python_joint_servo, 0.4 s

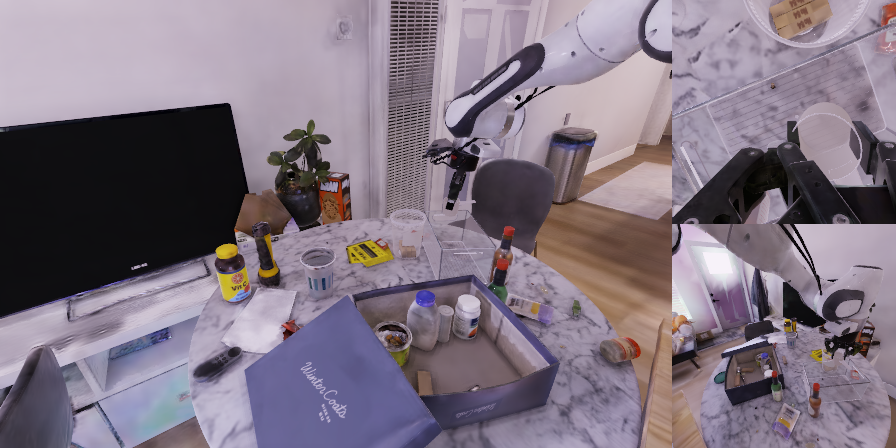R joints -20 36 -6 -91 17 133 123, 661 -284 196, 14 9 -99, 35 -94 -3, 42. Camera 249 586 600, 65 -61 -45, -70 -71 -5
arm.servo_j([-0.357, 0.624, -0.100, -1.596, 0.291, 2.313, 2.153])
arm.gripper.move(0.042)

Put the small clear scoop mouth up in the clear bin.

arm.servo_j([-0.338, 0.664, -0.110, -1.586, 0.287, 2.367, 2.188])
arm.gripper.move(0.002)
